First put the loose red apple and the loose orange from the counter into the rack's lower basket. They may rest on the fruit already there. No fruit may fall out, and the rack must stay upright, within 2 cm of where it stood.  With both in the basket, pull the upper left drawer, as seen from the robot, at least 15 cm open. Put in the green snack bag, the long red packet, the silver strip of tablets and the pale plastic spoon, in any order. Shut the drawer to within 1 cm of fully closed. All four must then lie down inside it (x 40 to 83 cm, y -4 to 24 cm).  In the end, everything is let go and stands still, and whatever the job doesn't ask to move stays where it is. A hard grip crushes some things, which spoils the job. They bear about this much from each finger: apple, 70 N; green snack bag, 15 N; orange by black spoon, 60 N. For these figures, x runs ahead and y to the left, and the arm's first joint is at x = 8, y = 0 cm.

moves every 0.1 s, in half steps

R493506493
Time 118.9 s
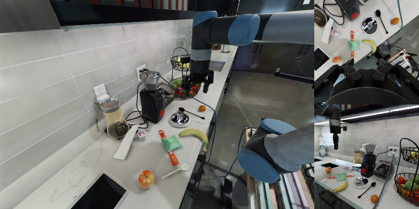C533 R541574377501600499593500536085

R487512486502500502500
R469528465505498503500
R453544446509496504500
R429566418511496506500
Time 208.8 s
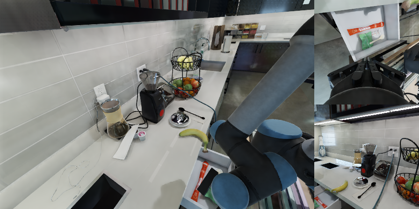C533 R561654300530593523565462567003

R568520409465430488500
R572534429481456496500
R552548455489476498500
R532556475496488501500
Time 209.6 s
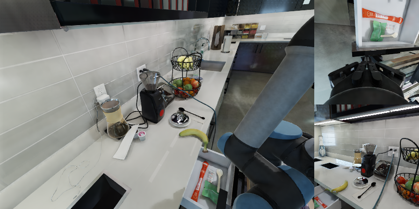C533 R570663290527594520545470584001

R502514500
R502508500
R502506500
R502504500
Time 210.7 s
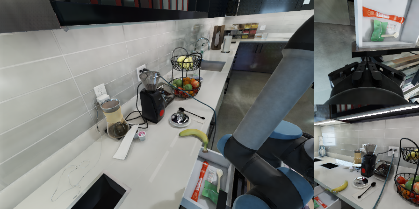C533 R570664290527594520545469584001

R483502509505500507499
R478502512506500509499
R471504518509500515499
R461504522512500520499
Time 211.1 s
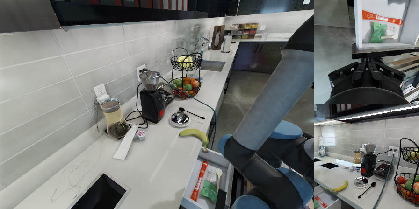C533 R568665291523595522546469584001

R438508537519500533499
R414510551527500546499
R392512564534500559499
R376512573540502568499
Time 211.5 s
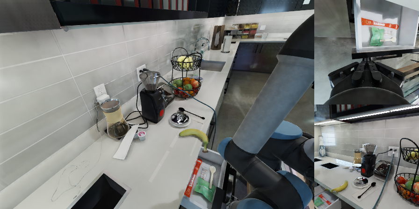C533 R559666297507595532550469581001

R367512579543502573499
R363512582543502575499
R365510581543502573499
R369508579540500570499
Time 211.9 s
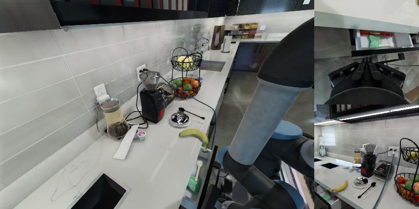C533 R543668306480585548560472575001

R383506570533500555499
R396506563524500542499
R416504551518502529499
R429504544512502520499
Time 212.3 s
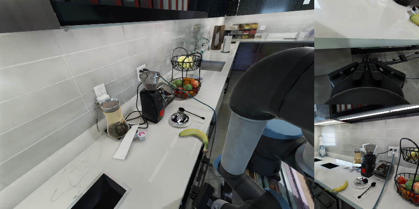C533 R530669314464574557564476572001

R448502535507502513499
R460502526503502507499
R469500520
R474500515
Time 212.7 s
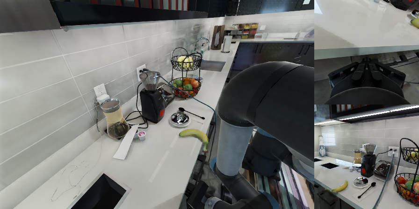C533 R525670317461571558566477572001

R482500512
R487498509
R500500500
R500500500500500500499
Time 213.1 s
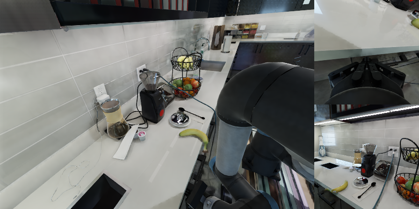C533 R525670317461571558565477572001

hold
hold
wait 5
R506498497500500500514
R513496493
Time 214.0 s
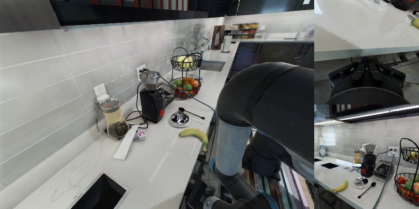C533 R525670317461571558565477572001

R530488484500500500517
R544478475500500500517
R551456468500500500532
R554436463500500500524
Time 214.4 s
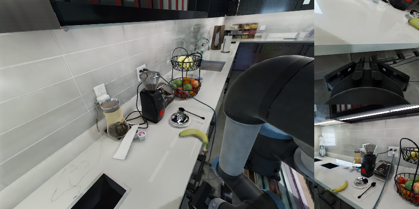C533 R529668315462572558565476572018

R552422461500500500540
R548416462500500502538
R542422465500500502540
R537430470500500502528
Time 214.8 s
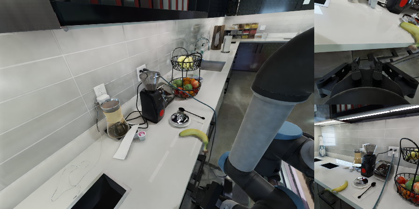C533 R534658310462571559566476572052

R528446476500500500524
R523458481500500500514
R514472489500500500509
R509482492
